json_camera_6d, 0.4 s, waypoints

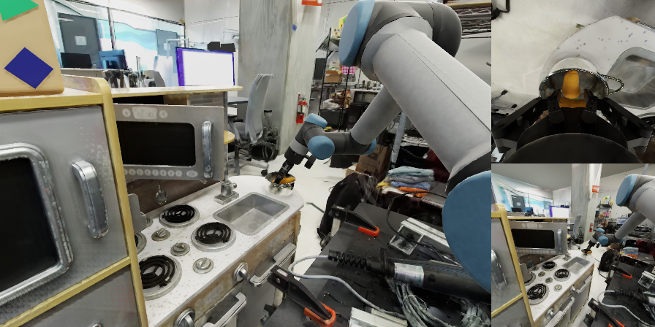R 141 66 1033, -42 77 48, -41 31 -85, 51. Camera 473, 3 -94 -35
{"arm": {"position": [0.141, 0.066, 1.033], "rotation": [0.810, 0.555, -0.189, -0.414, 0.314, -0.854], "gripper": 0.051}}

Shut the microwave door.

{"arm": {"position": [0.155, 0.005, 1.004], "rotation": [0.810, 0.555, -0.187, -0.414, 0.316, -0.854], "gripper": 0.051}}
